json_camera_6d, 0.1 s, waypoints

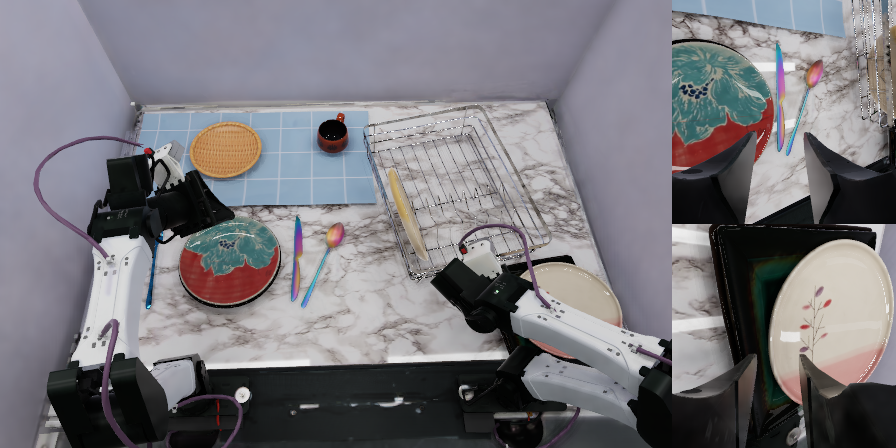R 344 158 929, 47 -14 87, 79 -38 -48, 33. L -221 -19 877, 42 -25 87, 83 -29 -48, 40. Camera 953, 1 -50 -86
{"right": {"position": [0.344, 0.158, 0.929], "rotation": [-0.400, -0.914, 0.070, 0.788, -0.382, -0.483], "gripper": 0.033}, "left": {"position": [-0.221, -0.019, 0.877], "rotation": [-0.370, -0.925, -0.088, 0.829, -0.286, -0.480], "gripper": 0.040}}

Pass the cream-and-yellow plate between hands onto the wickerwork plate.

{"right": {"position": [0.319, 0.171, 0.932], "rotation": [-0.354, -0.934, 0.051, 0.815, -0.334, -0.474], "gripper": 0.034}, "left": {"position": [-0.221, -0.019, 0.878], "rotation": [-0.369, -0.926, -0.085, 0.831, -0.288, -0.475], "gripper": 0.040}}
